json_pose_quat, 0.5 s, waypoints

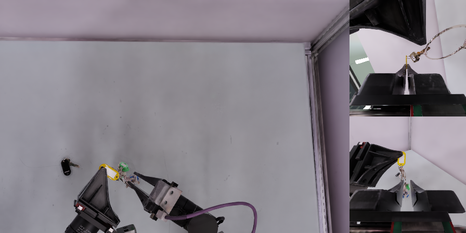R 336 -52 221, 52 85 0, 85 -52 0, 20. L 345 12 264, 82 -58 -1, 19 27 -94, 2. Camera 322 -140 1016, 20 0 -98, 2 -100 0
{"right": {"position": [0.336, -0.052, 0.221], "rotation": [0.345, -0.618, -0.346, -0.616], "gripper": 0.020}, "left": {"position": [0.345, 0.012, 0.264], "rotation": [0.424, -0.215, 0.676, -0.563], "gripper": 0.002}}

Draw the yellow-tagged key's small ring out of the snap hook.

{"right": {"position": [0.325, -0.036, 0.224], "rotation": [0.346, -0.624, -0.345, -0.610]}, "left": {"rotation": [0.424, -0.214, 0.676, -0.562], "gripper": 0.000}}
